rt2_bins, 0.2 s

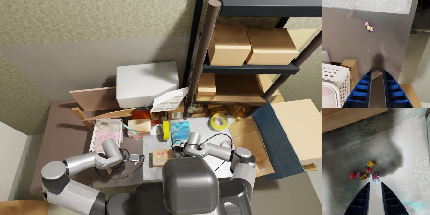R 300 -147 34, 0 1 -100, 95 -30 0, 19. L 256 284 170, 0 0 -100, -99 -11 0, 19. Camera 12 51 1300, 49 -3 -87, -7 -100 -1

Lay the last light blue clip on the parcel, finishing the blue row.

0 128 129 126 127 128 131 210 128 128 128 128 128 128 208
